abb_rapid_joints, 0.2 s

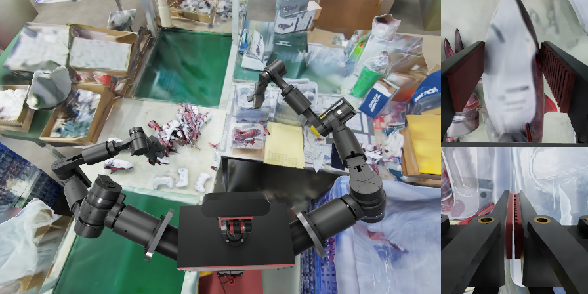R joints -22 68 61 -58 41 92 -50, 674 -166 187, 31 -1 -95, 95 -3 31, 1. L joints 53 47 -51 -113 -59 88 54, 405 354 101, 12 -6 -99, -80 59 -13, 49. Camera -179 30 1318, 47 0 -88, -3 -100 -2
T_ROB_R: MoveAbsJ [-22.2,68.5,60.8,-57.9,41.4,92.2,-49.6], vmax, fine, tool0;
T_ROB_R: g_MoveTo 1.4;
T_ROB_L: MoveAbsJ [53.4,46.5,-50.5,-113.5,-58.5,88.3,54.0], vmax, fine, tool0;
T_ROB_L: g_MoveTo 48.5;

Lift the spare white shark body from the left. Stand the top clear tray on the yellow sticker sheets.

T_ROB_R: MoveAbsJ [-22.6,65.7,60.8,-65.4,44.0,96.7,-47.7], vmax, fine, tool0;
T_ROB_R: g_MoveTo 0.0;
T_ROB_L: MoveAbsJ [45.8,52.0,-53.2,-108.6,-64.8,95.6,48.2], vmax, fine, tool0;
T_ROB_L: g_MoveTo 41.8;
